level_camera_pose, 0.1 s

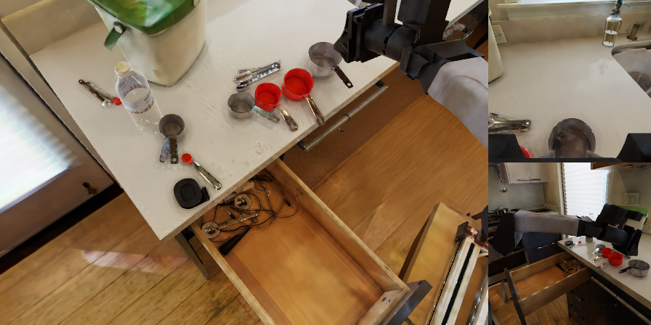R 230 494 544, -40 41 82, 90 -1 44, 37. Camera 615, 1 89 45, 100 -1 0
R558624386460541582590499544037

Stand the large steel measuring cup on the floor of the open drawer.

R559632387461544581590501543038
